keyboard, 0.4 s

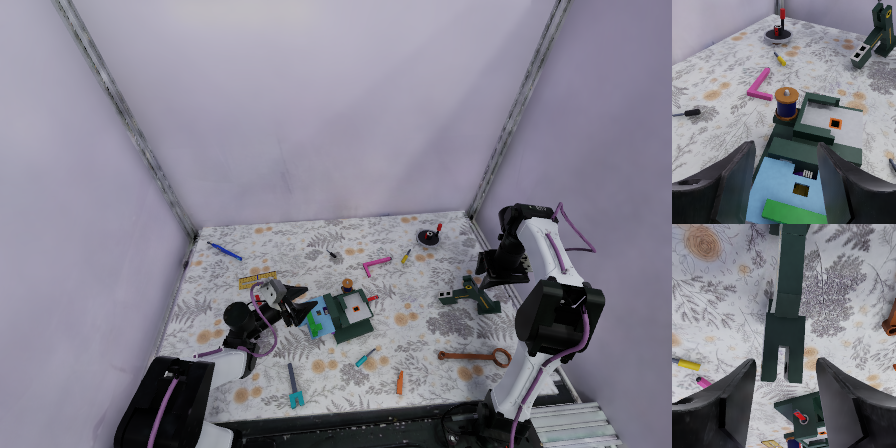R 409 720 471, 7 100 -3, -10 -2 -100, 47. L -89 707 415, 81 -7 58, 58 -1 -81, 47. Camera 879, -1 72 70, 100 2 0

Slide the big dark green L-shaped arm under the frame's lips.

R> d4 f29 s1 x1
